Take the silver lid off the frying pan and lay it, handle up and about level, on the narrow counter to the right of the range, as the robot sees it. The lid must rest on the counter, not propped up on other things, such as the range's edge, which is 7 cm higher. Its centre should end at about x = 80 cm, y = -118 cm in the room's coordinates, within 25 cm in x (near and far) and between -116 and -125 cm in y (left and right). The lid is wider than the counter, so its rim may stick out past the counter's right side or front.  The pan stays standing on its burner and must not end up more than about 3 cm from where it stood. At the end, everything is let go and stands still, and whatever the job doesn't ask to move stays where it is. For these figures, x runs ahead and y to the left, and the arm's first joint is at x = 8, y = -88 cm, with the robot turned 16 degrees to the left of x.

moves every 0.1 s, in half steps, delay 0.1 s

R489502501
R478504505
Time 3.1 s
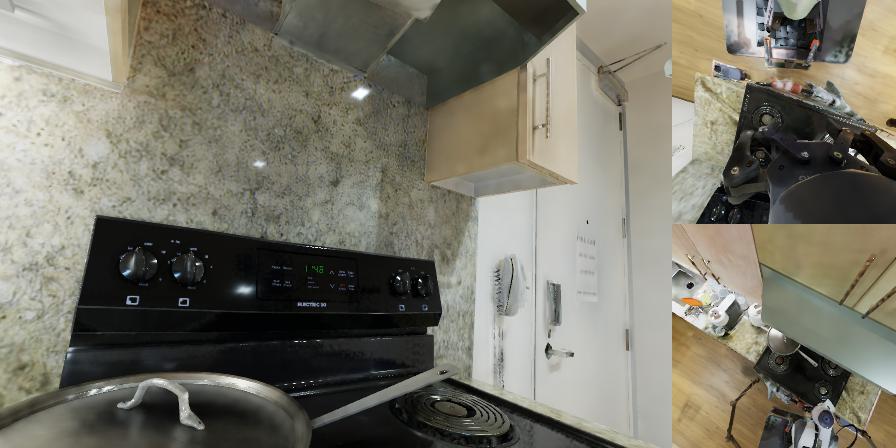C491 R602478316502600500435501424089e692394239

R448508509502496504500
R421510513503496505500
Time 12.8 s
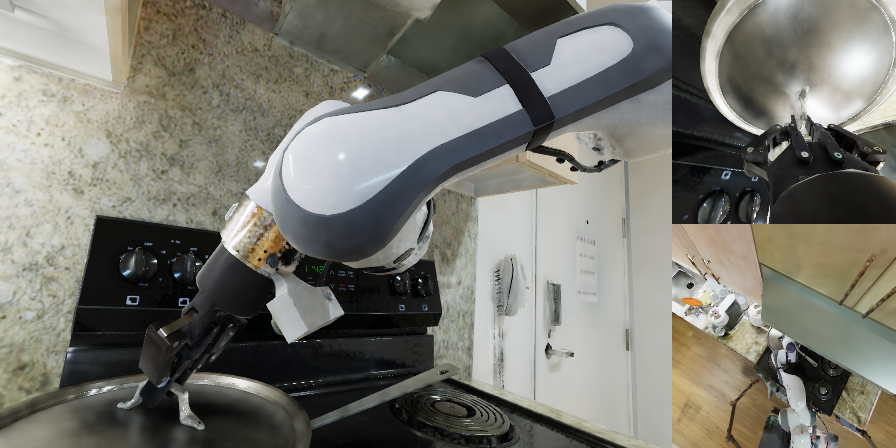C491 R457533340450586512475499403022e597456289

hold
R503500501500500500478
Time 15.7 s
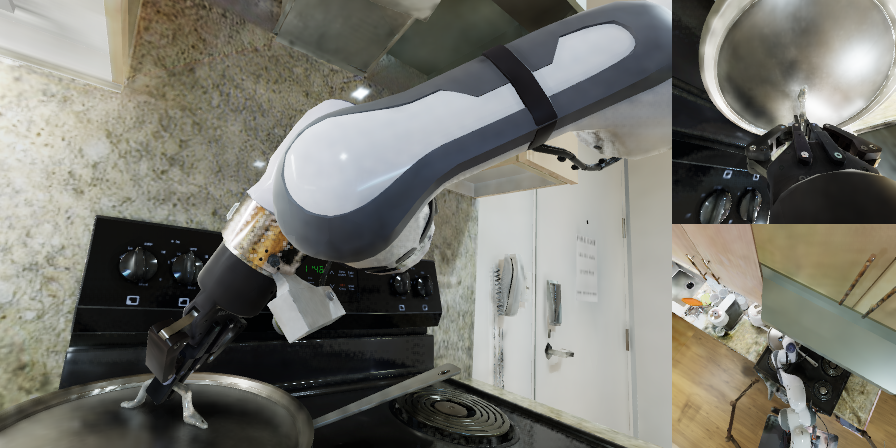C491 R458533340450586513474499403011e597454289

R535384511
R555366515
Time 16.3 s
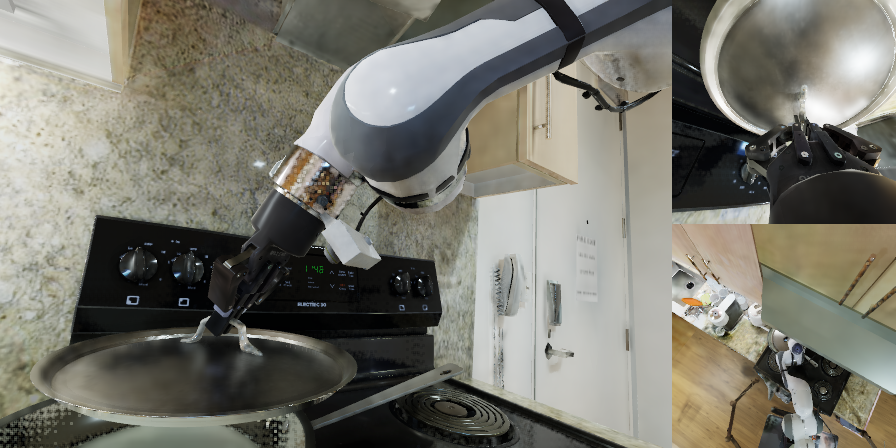C491 R469516347452586514472500404011e605436291

R509456478499494503490
R493466477498494505490
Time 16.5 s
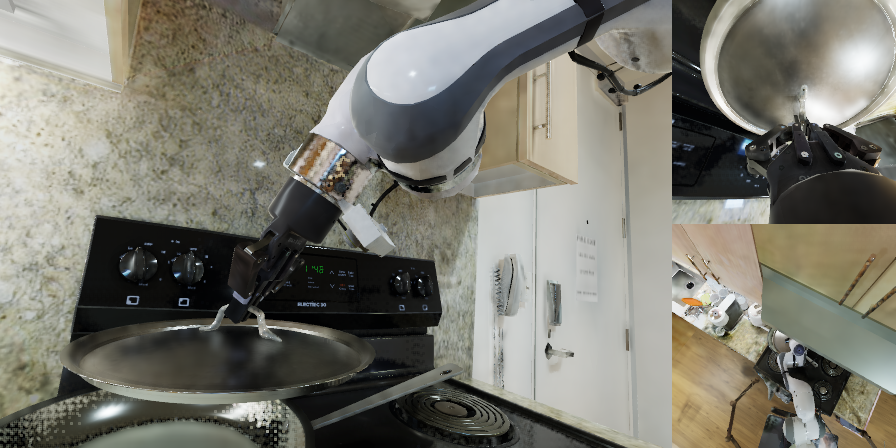C491 R473513347453587514472501404011e608431291

R484466481499494507490
R477462487499496507490
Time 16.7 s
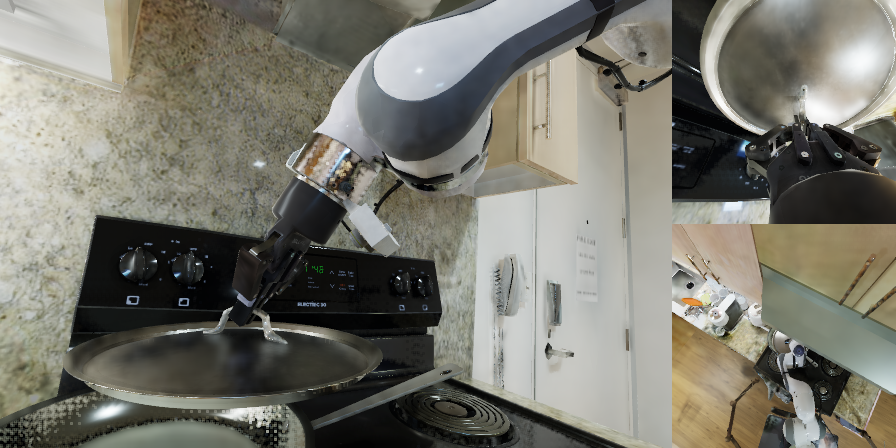C491 R474514346454588514473500404011e608430291

R477458490500496509490
R478460493500496509490
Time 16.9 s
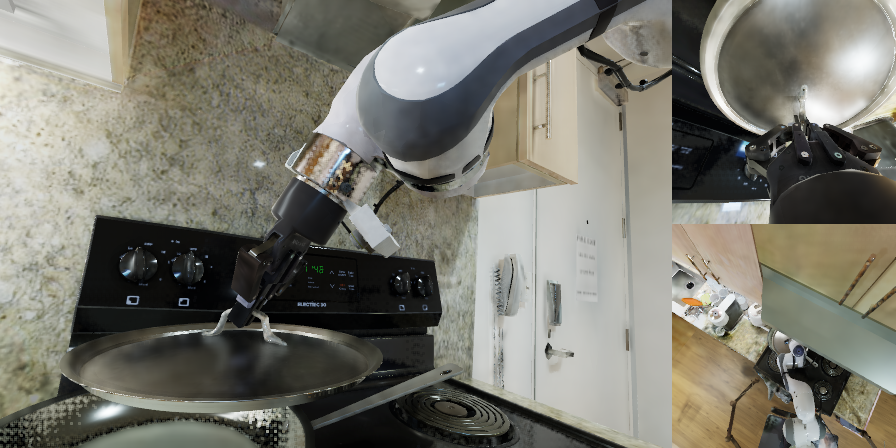C491 R474513346453587513473500404011e608430291

R482470496499498507490
R488484499
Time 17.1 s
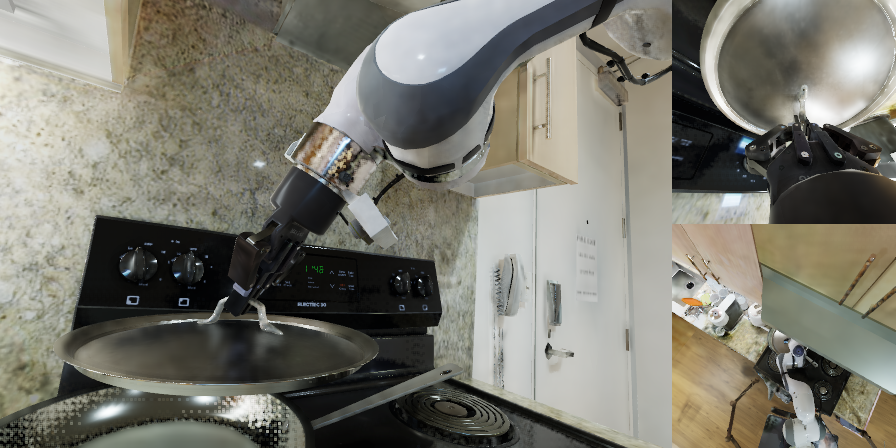C491 R472509345451586513474500403011e609428290

R494498501
R495504503
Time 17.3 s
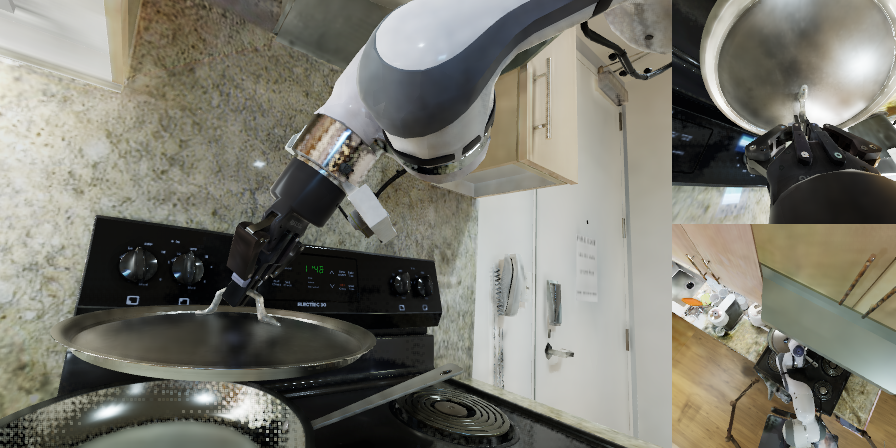C491 R472508344450586513475500403011e609428290

R495506503
R495506503
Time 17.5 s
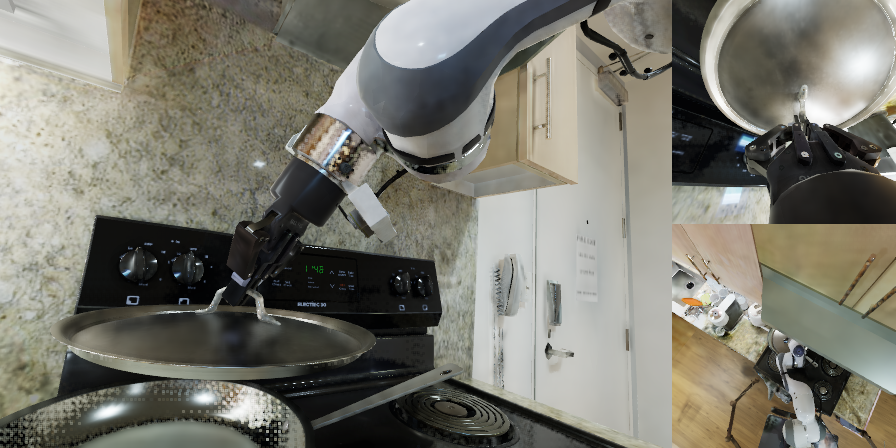C491 R472508344450586513474499403011e609428290

R506506508
R516506514500504500490
R542504530500508500490
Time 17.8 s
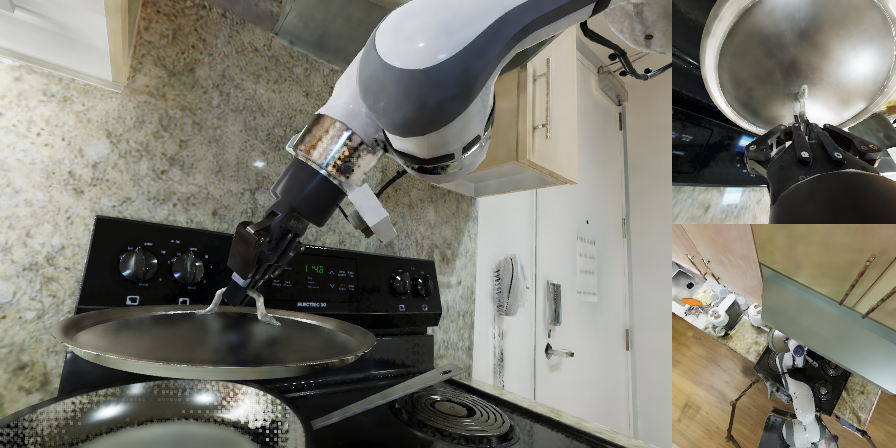C491 R472508345450586513474499403011e609428290

R566504540500512500490
R572502535501512497490
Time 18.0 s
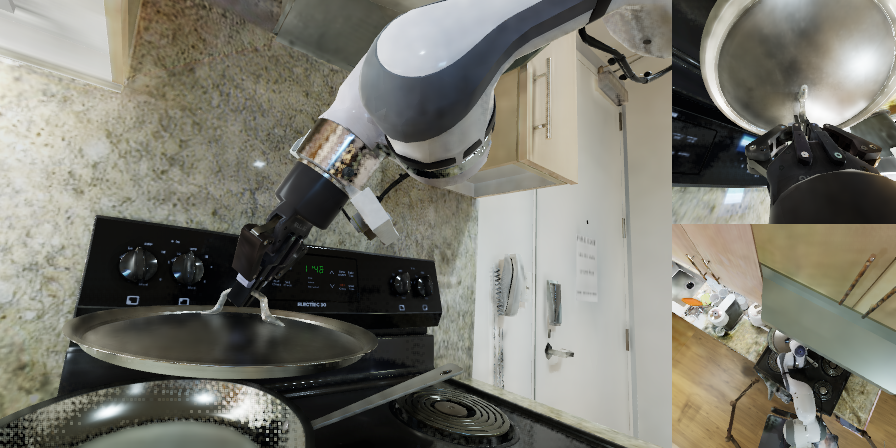C491 R473509347450585513473499404011e610428291

R587498534501514497490
R595492532501516497490
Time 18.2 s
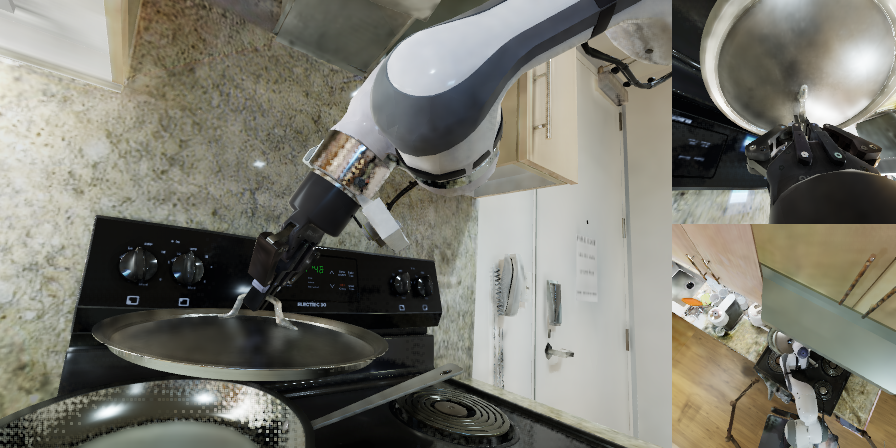C491 R477510352450585515470499405011e612426292

R604490532499518498490
R591490523498516496490
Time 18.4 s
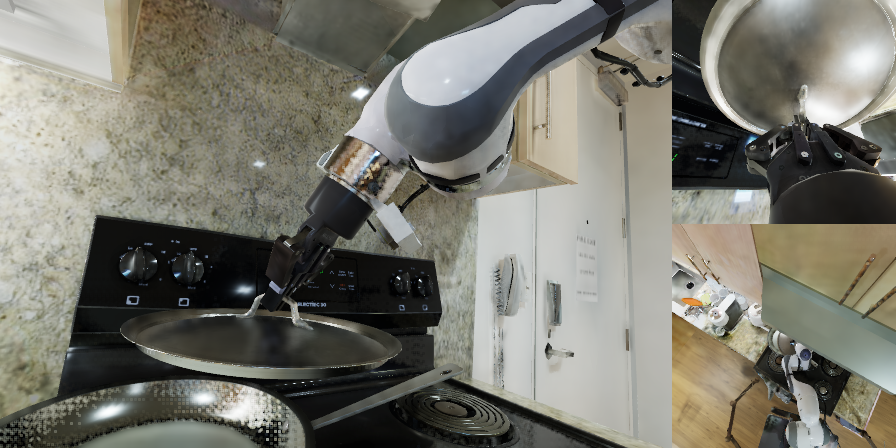C491 R482510355450585517467499406011e614424292

R593490524498518496490
R596490525499522498490
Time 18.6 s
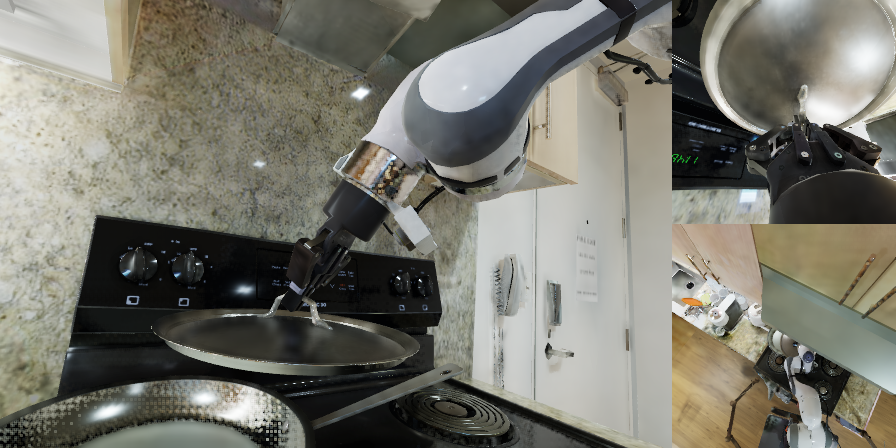C491 R488509358451585518464499407011e616421293

R602492528499526498490
R587492521499522498490
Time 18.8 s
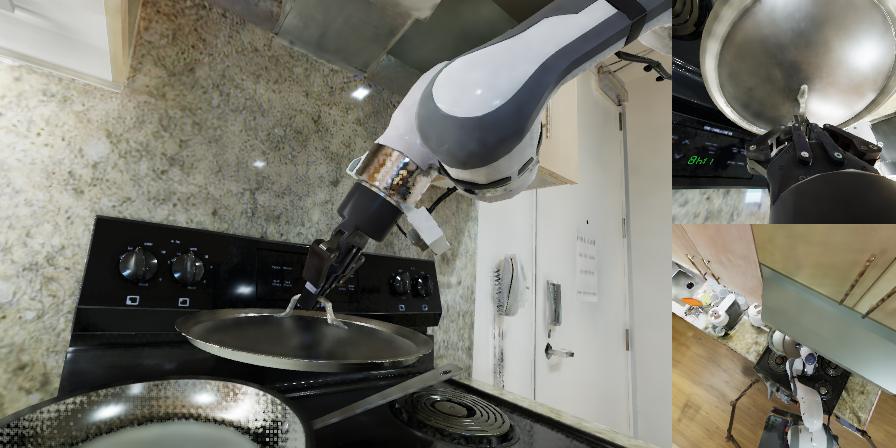C491 R493509361452585520460500408011e618418292

R591492523499522498490
R594490526497524499490
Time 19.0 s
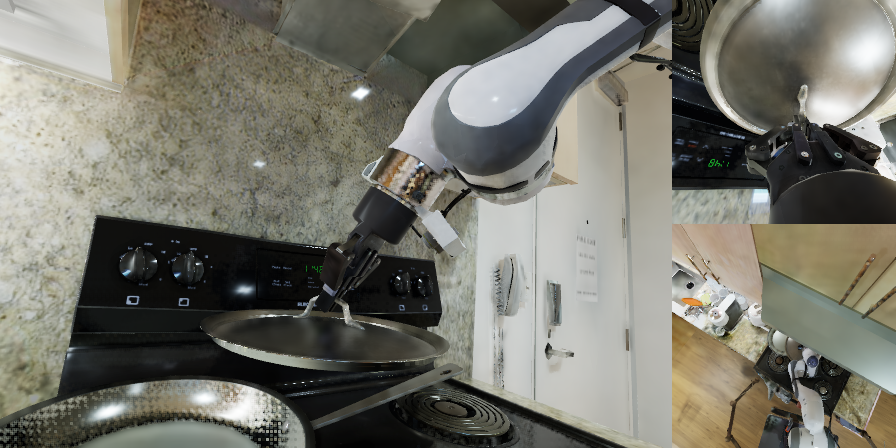C491 R500509365454586523455500411011e621416291

R601490531498528501490
R586490523498524501490
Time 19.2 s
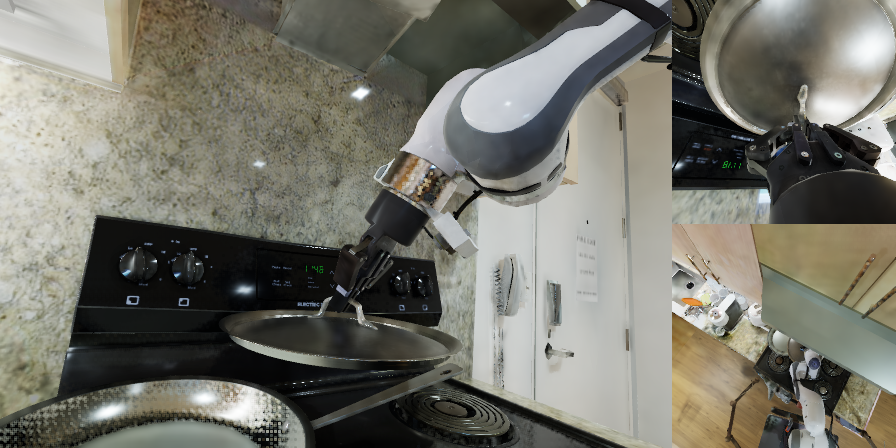C491 R504509367455586525452500413011e622414291

R588488522498526501490
R591488523498526501490
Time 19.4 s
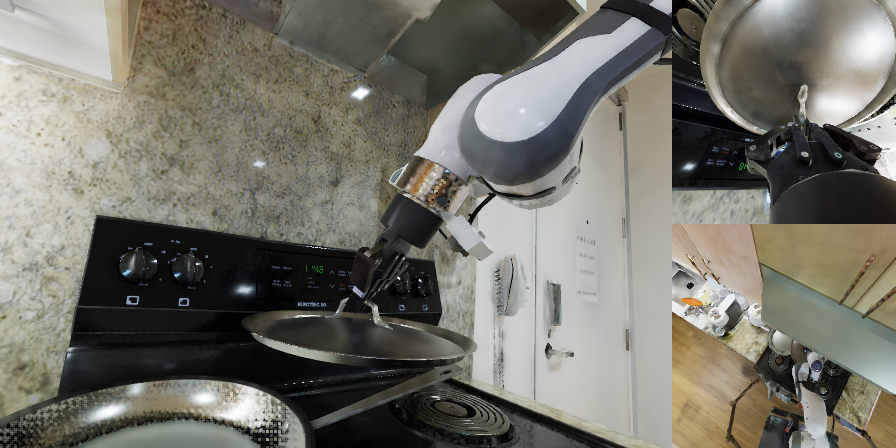C491 R509509371456586527447500415011e624412291

R598488528498530501490
R583488521499524498490
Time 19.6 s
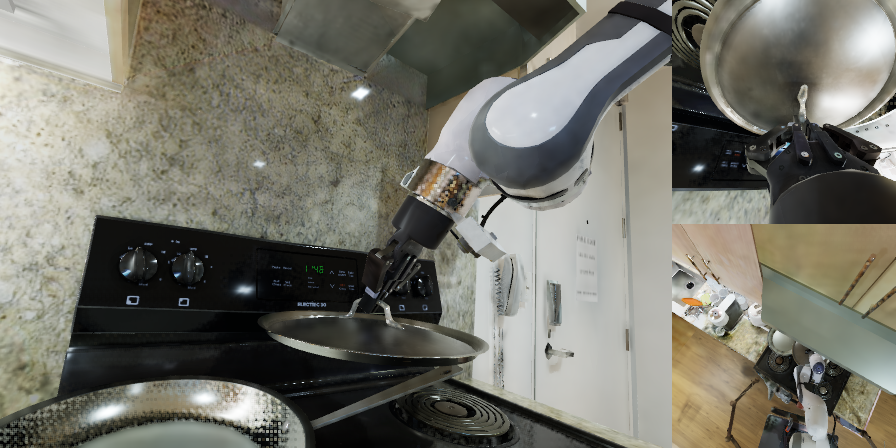C491 R515509374458586530442500418011e626411290

R583488522499526498490
R586486523500528500490
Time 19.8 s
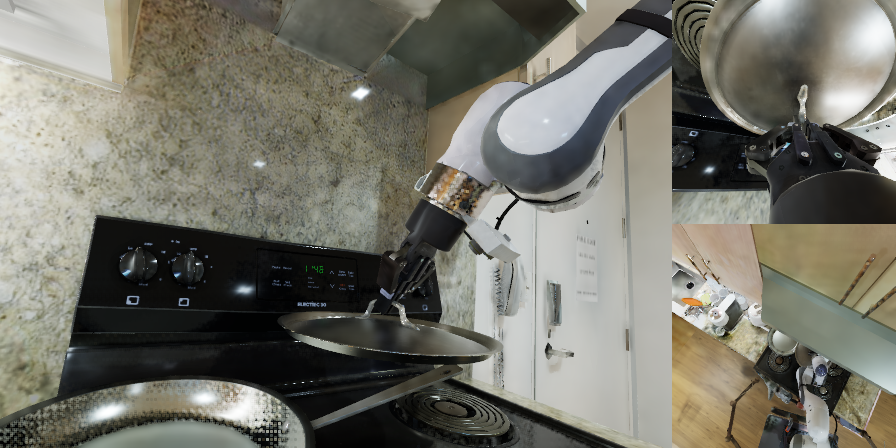C491 R520509377460586532437499422011e628409290

R593486529500530500490
R578488521502524499490
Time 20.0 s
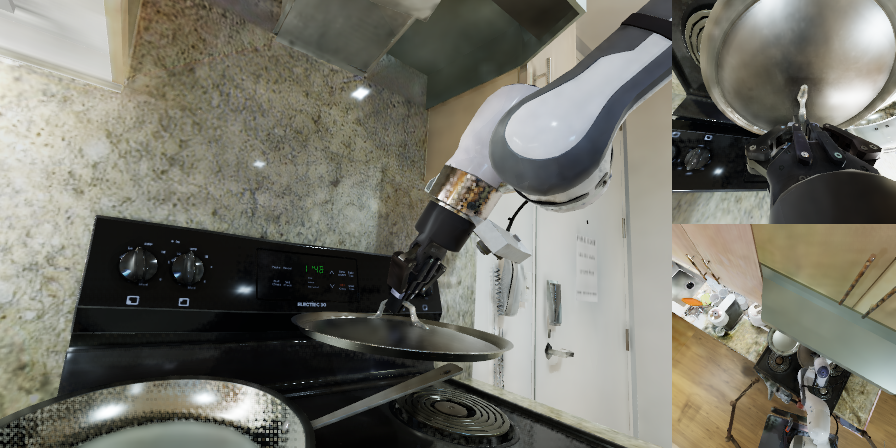C491 R525509380462586534433499426011e629408289

R581488522502526499490
R584488524502528499490
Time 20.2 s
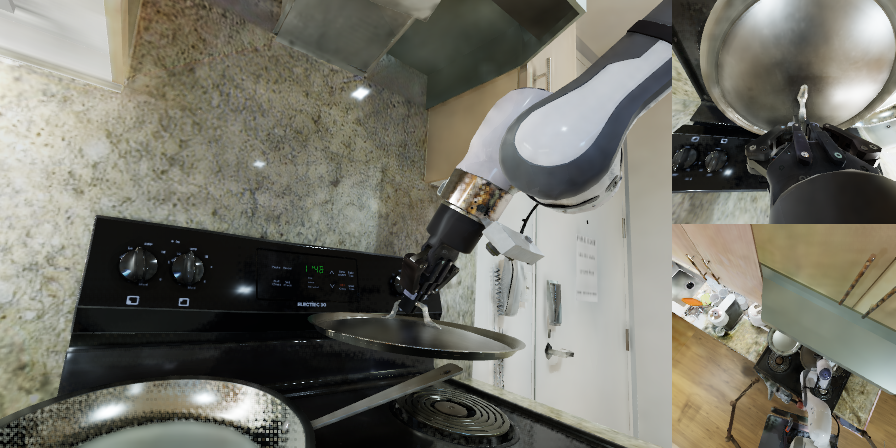C491 R531509383464586536428499430011e630407288

R592488529502530499490
R576488522502524499490
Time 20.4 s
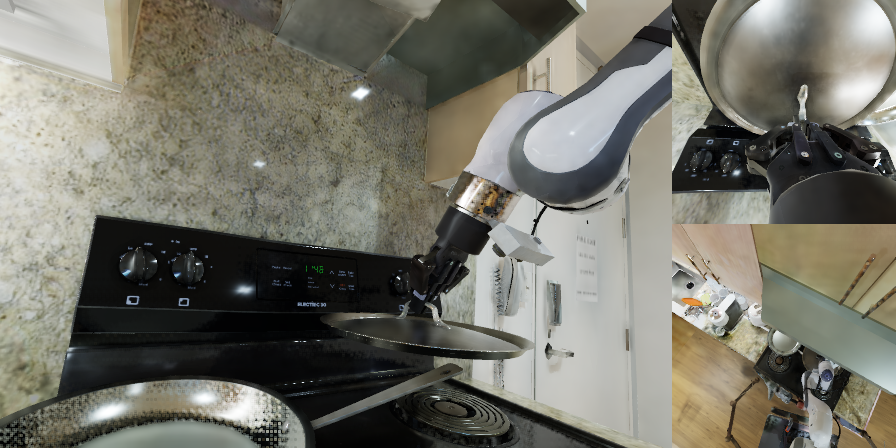C491 R536509386466586538424499435011e631406288

R579486522502526499490
R581486526502528499490
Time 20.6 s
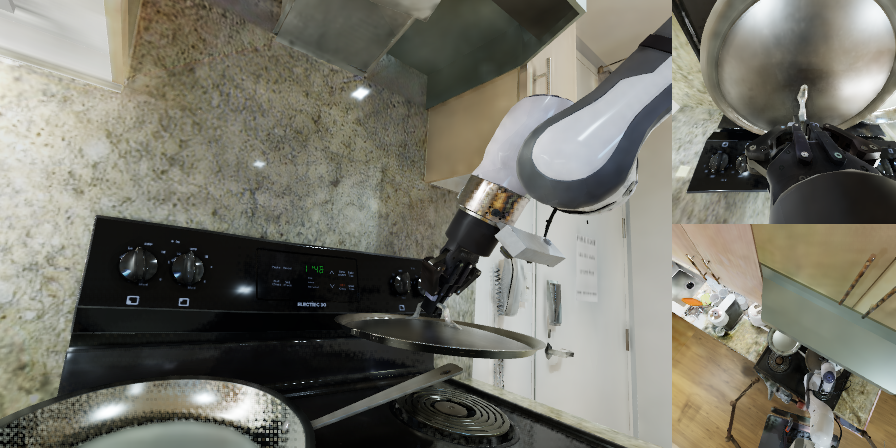C491 R542509389469586540420499440011e632406288

R588486531502532499490
R574488522502526499490
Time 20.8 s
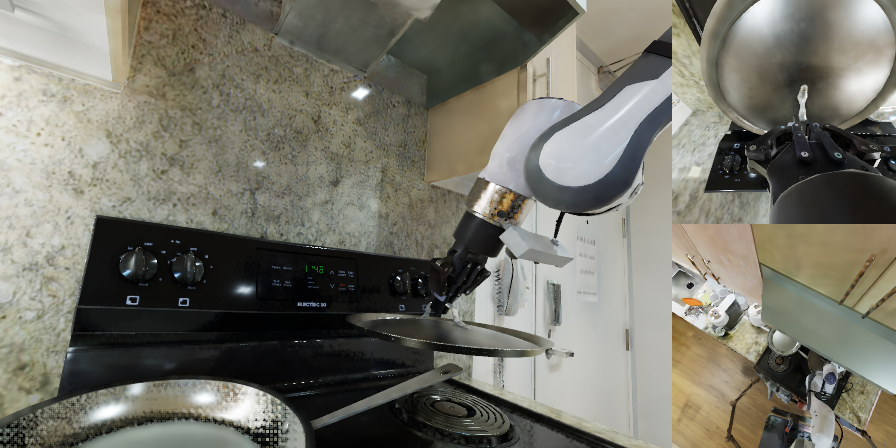C491 R547509392472586542416500445011e632405287

R575488524500526500490
R579488527501528502490
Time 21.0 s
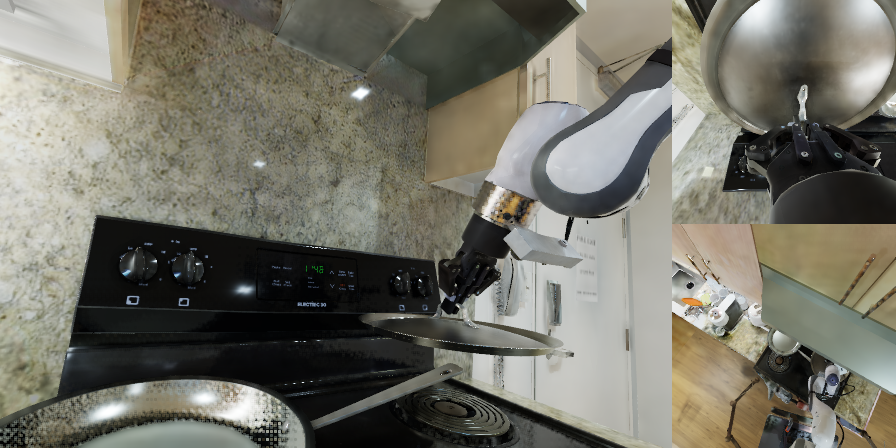C491 R552509396475586544413500451011e633405287

R588488531500530500490
R573488523502526499490
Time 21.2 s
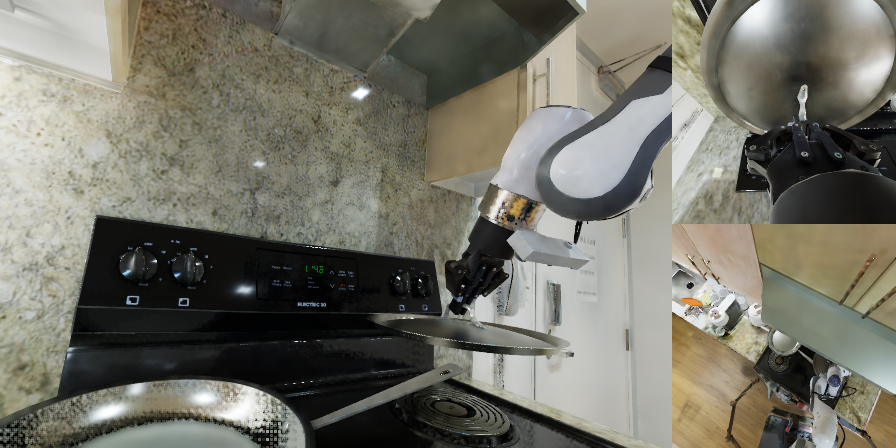C491 R557509399478586546410499457011e633405287

R575488524502526499490
R576488526500528500490
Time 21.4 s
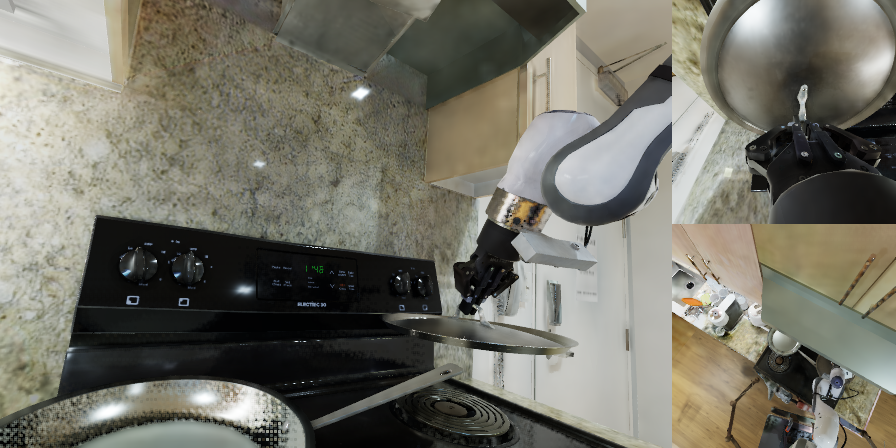C491 R564509403481586548407500464011e634404287

R584490533500530500490
R572490526499524498490
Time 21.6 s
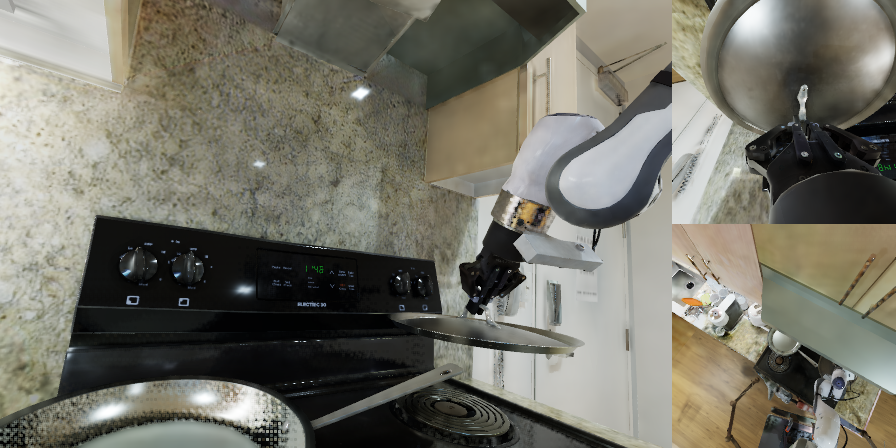C491 R567509405483586549405499469011e634404288

R575492529499526498490
R577494532498528496490
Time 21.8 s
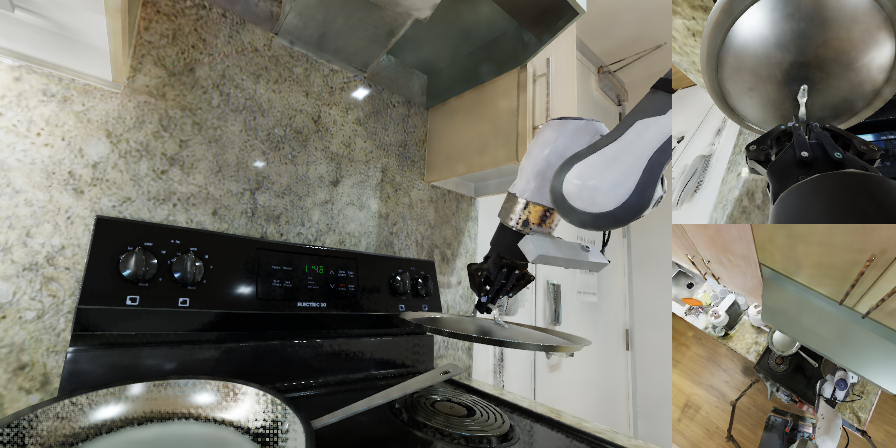C491 R573508408486585550403498474011e635404288

R587496538498532496490
R572498531500526496490
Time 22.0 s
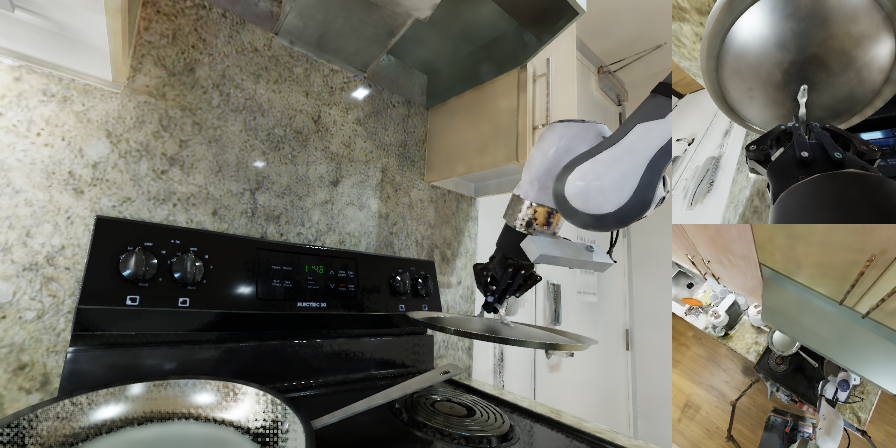C491 R578508411488586550402498481011e635404288

R571498538500526496490
R573500541500528496490
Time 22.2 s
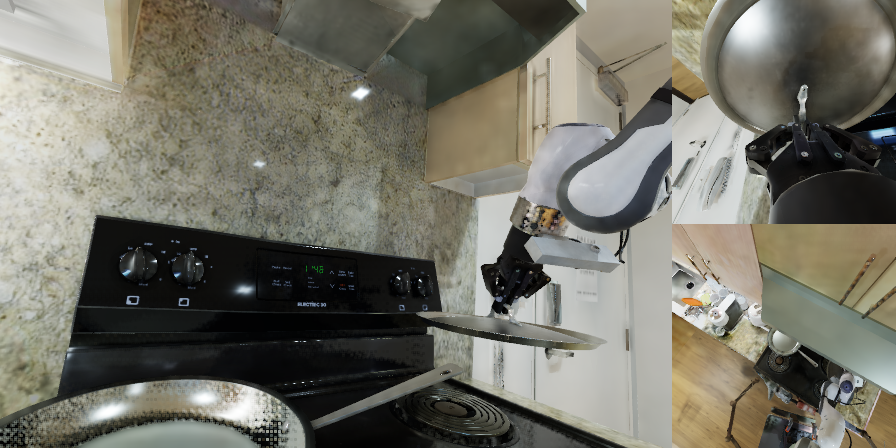C491 R583508414491586551401498487011e636404289

R582502550500530496490
R567498547500524496490
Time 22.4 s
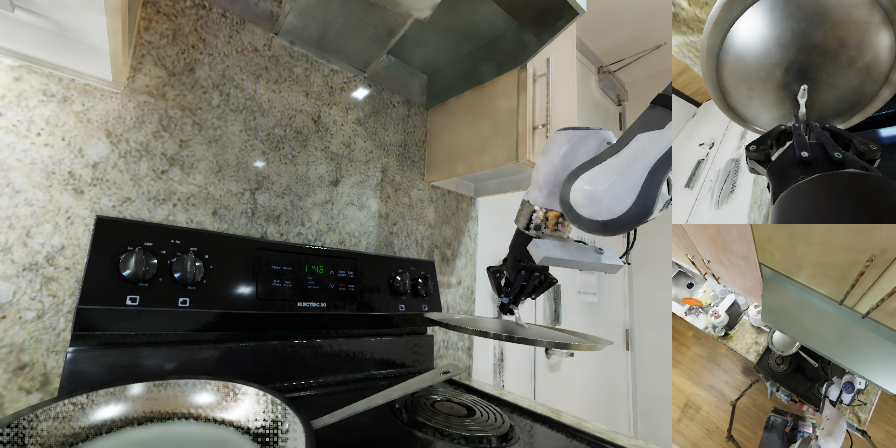C491 R588509416494586551400498492011e636404289

R569500552500526496490
R573502555500528496490
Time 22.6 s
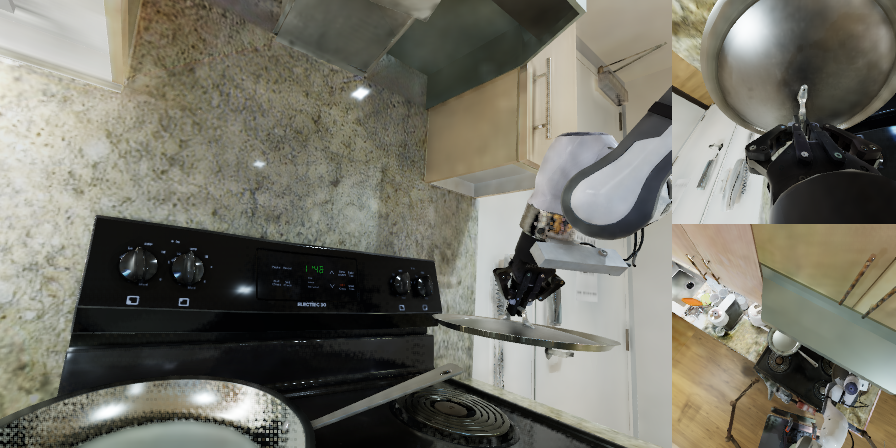C491 R594509420498586551400498499011e635405291

R580504560500530496490
R564502550500524496490
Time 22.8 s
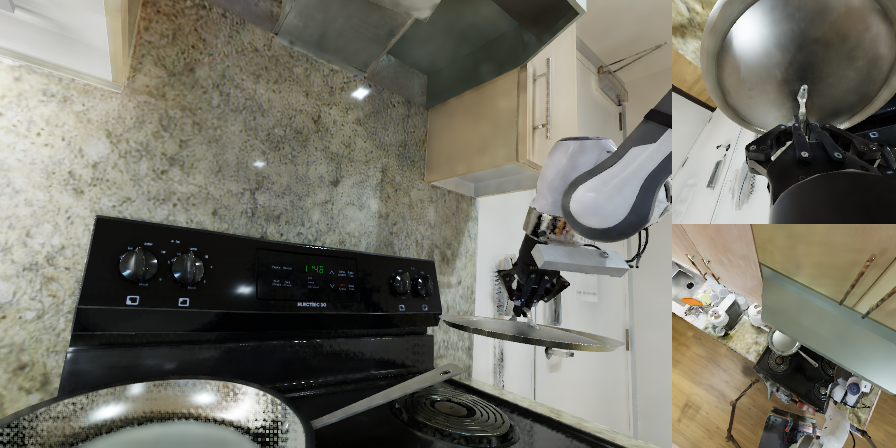C491 R598510422501586551400499503011e635406292

R567506551499524498490
R569508555499526498490
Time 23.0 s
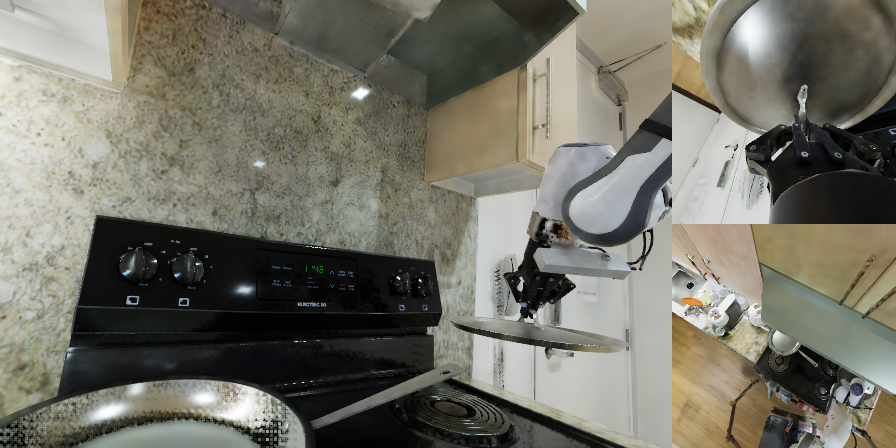C491 R605510426504586551400499509011e635407294

R578512559499528498490
R564508550499524498490
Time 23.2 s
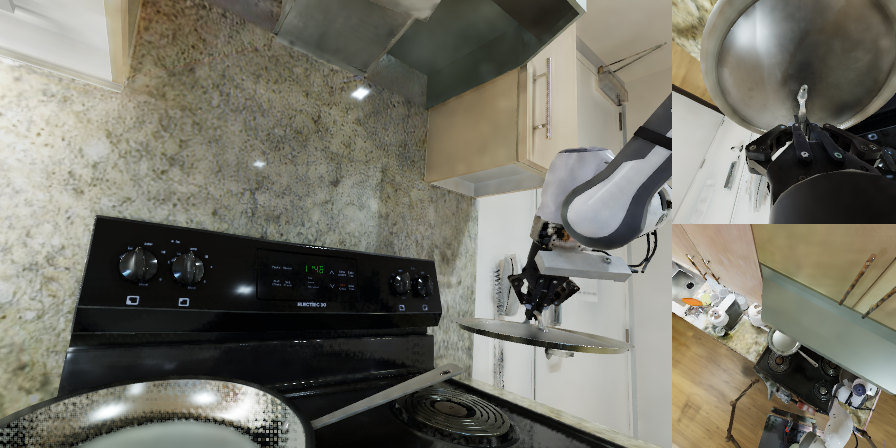C491 R610512430507586551401499515011e635409296

R565514552499524498490
R566518554499524498490
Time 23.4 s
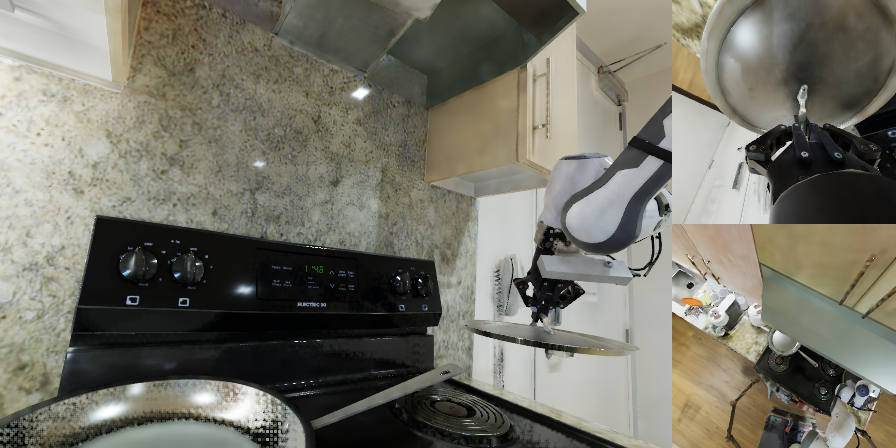C491 R613512432509586551402499518011e635410298

R572524557499526498490
R560518550499522498490
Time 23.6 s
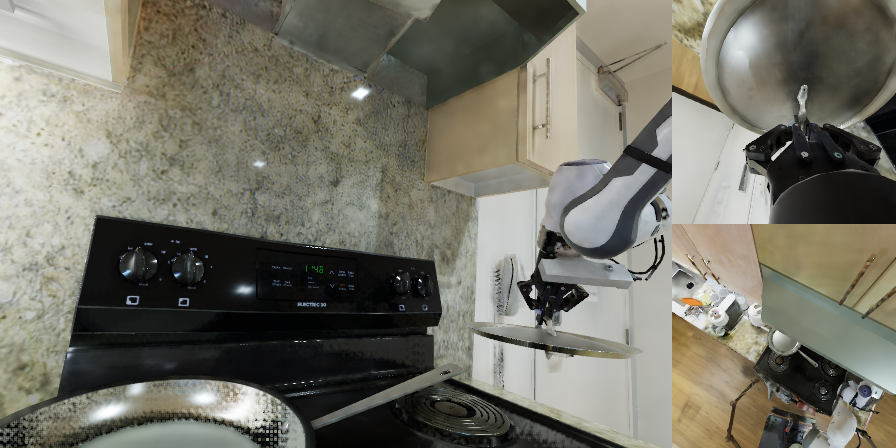C491 R619515436511586550403499524011e634412301

R560526550499520498490
R560534550499520498490
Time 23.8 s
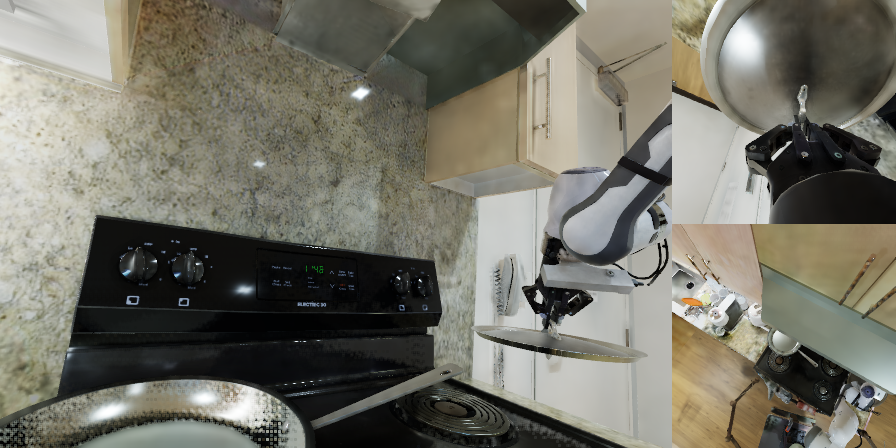C491 R624517439514586550404499528011e634415304

R563542553499522498490
R552536545499518498490
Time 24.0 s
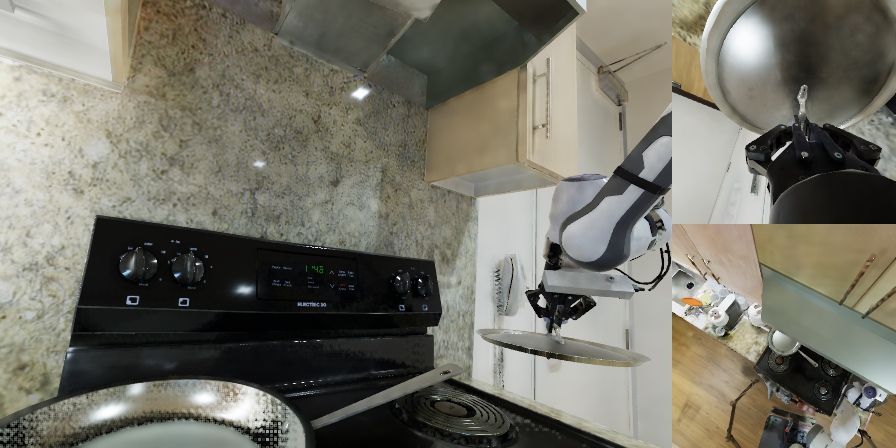C491 R627519441515586549405499531011e634416306

R547546543499516498490
R543554541500514500490
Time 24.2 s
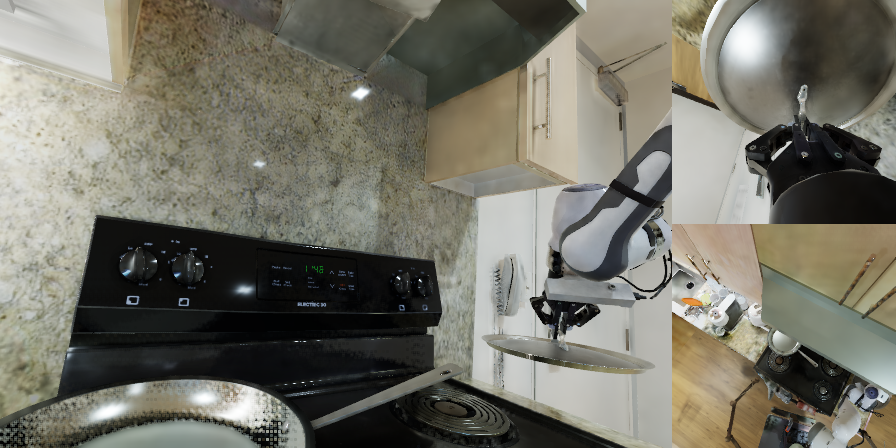C491 R632522444517586548406500534011e634419309

R544564542500514500490
R537552537500512500490
